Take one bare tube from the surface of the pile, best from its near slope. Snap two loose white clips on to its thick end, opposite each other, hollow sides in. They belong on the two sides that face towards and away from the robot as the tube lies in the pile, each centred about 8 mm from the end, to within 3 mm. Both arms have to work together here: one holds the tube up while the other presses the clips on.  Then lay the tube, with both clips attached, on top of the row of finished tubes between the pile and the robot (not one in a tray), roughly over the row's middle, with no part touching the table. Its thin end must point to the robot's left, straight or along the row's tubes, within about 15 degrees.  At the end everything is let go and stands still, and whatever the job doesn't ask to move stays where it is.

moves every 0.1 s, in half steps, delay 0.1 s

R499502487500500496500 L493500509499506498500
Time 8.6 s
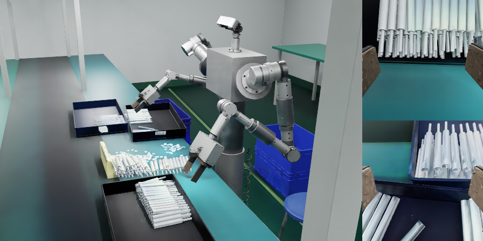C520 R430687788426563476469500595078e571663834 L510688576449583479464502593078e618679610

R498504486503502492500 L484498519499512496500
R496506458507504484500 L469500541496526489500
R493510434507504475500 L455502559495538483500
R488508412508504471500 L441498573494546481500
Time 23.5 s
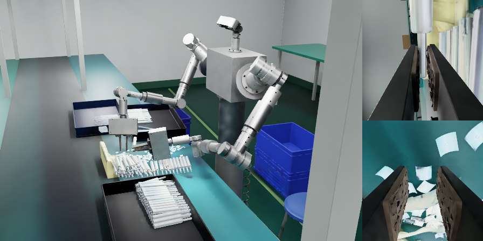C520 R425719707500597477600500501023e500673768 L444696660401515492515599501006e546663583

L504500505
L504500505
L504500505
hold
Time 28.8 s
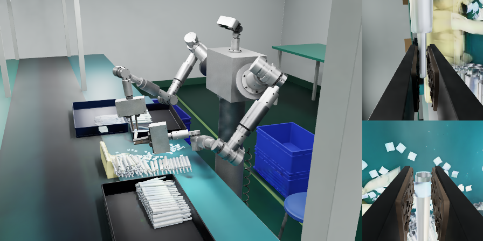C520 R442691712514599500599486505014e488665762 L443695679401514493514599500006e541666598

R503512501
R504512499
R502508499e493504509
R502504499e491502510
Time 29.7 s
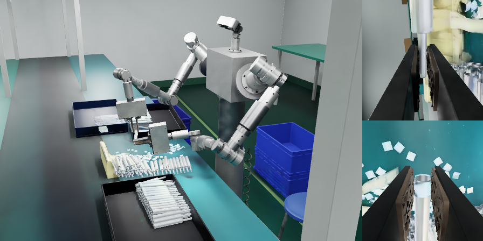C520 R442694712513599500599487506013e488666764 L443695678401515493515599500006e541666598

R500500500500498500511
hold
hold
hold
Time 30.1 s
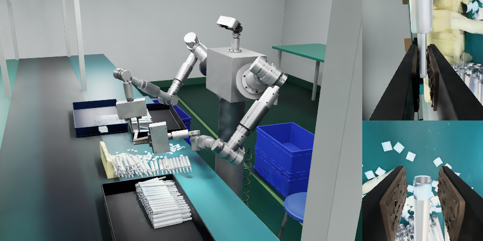C520 R442694712513599500599487506025e488666764 L443695678401514493514599501006e541666598

hold
R500498500
R499492503
R497484503499500498500 L500502500499500498500
R497478503 L502502499
R498474501500498496511 L517506489502500484500
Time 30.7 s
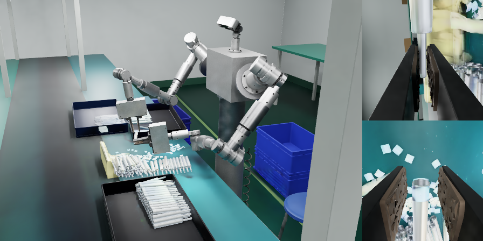C520 R443693713515599501599485506025e487666764 L443695678401515493515599500006e542666597

R500474500501498491511 L530512479503500469500
R499476498502498488514 L552516464506498450500
R500480496501498487511 L569524451508496434500
R500480496501498487514 L579526449509496425500
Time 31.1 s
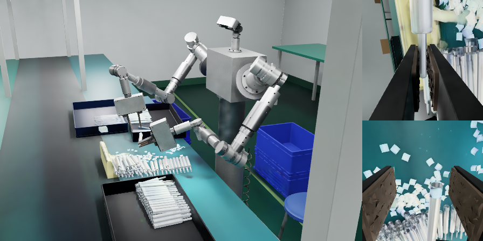C520 R443688713521598501597478508045e483662761 L452697673410543493542590503006e545667592

R500480496502496488511 L580526446510496423500
R500478496502496488514 L582524446510496423500
R502478495501498487511 L582522447510498423500
R500482496500498489512 L579520449509496425500
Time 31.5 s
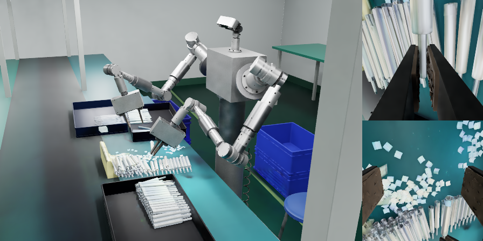C520 R443683712531595503595469509067e479658759 L469704660449586494585552509006e547667588

R501484497501498491510 L575518450508496430500e490504517
R501488497501498493500 L565516463508498445500e497506514
R499492498 L550514475505498459500
L530512488504500477500
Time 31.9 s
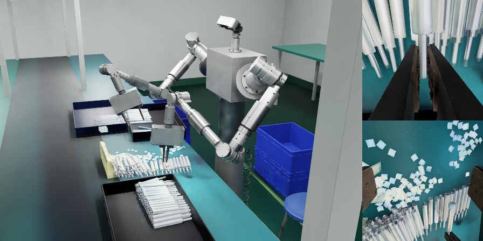C520 R443681711537593504592463510077e476654757 L484708650493600498599507514006e545667590

L517508500503500492500
Re491502510 L511506500
Re489502511 L504504500
hold
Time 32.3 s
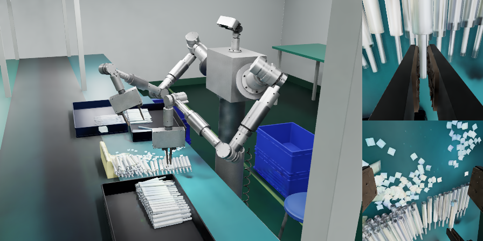C520 R443680711537593504592463511077e475654758 L487709649500600499599500514006e546668590

hold
hold
hold
L506504504
L510508504
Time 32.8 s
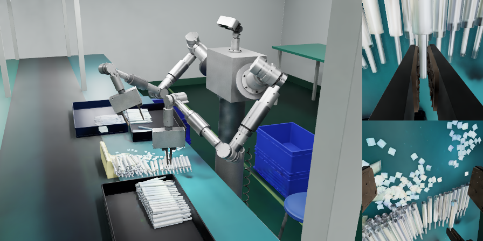C520 R443680711537593504592463511077e475654758 L487710649500600500599500514006e546668590

L522516506
L530524510
L530526510
L526526507
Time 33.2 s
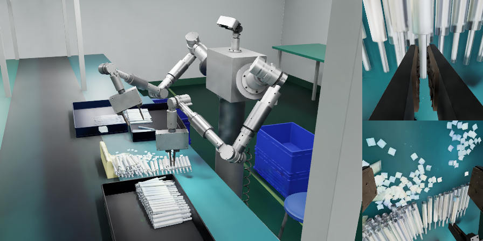C520 R443680711537593504592463511077e474654758 L491713651500600500599500514006e549669590

L516520502
L506516500
L502512499
L501510497
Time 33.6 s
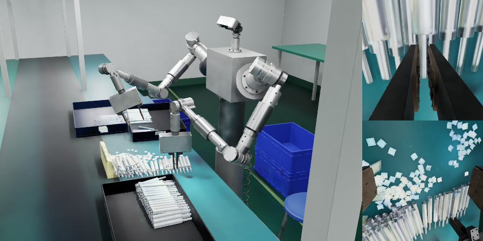C520 R443680711537593504592463511077e474654758 L495717652500600501599500514006e553671590

L501508497
L500504500
hold
hold
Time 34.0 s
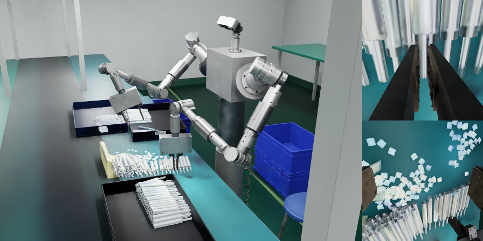C520 R443680711537593504592463511077e474654758 L495718652500600501599500514006e554671590

hold
hold
L500500500500498500514
L500500500500498500511
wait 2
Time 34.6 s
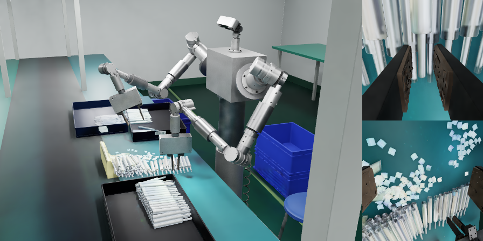C520 R443680711537593504592463511077e474654758 L495718652500600500599500514018e554671590

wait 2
L500494500
L500486500
L500470500
L500456500
L500452500
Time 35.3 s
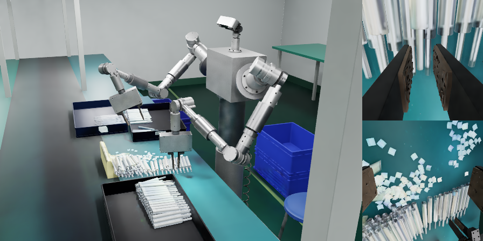C520 R443680711537593504592463511077e474654758 L495714651501600500599499514017e552671590

L498452501
L498466501
L498480501
L500492500
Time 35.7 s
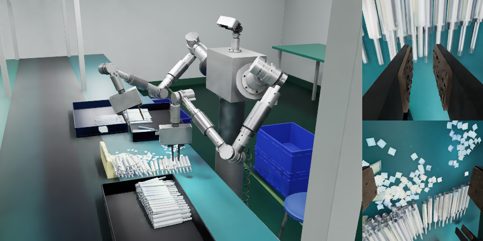C520 R443680711537593504592463511077e474654758 L495706652500600500599500514017e549670591

hold
hold
hold
hold
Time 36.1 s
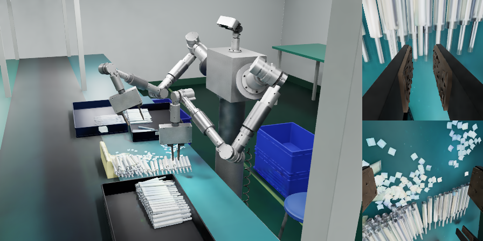C520 R443680711537593504592463511077e474654758 L495705651500600500599500514017e549669591

hold
hold
hold
hold
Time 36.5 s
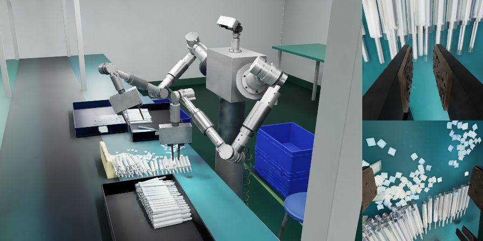C520 R443680711537593504592463511077e474654758 L495705651500600500599500514017e549669591

hold
hold
hold
hold
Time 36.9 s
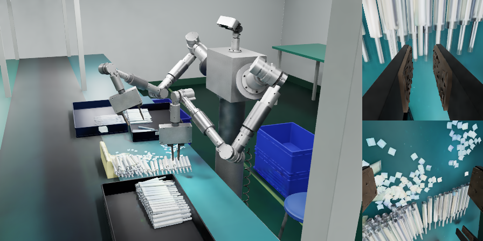C520 R443680711537593504592463511077e474654758 L495705651500600500599500514017e549669591

done
